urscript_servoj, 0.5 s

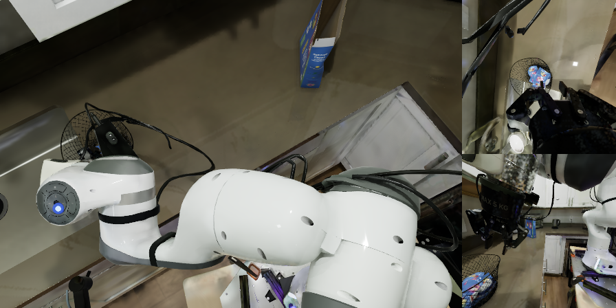R joints 31 -2 22 -128 -35 135 -33, 401 412 178, 47 -8 -88, -83 -37 -41, 45. Camera 33 228 1068, 34 -10 -94, -28 -96 0
servoj([0.5430, -0.0321, 0.3850, -2.2415, -0.6141, 2.3618, -0.5718])
rq_move(125)

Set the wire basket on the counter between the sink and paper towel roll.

servoj([0.5513, 0.0452, 0.3861, -2.1966, -0.6040, 2.3234, -0.7016])
rq_move(126)
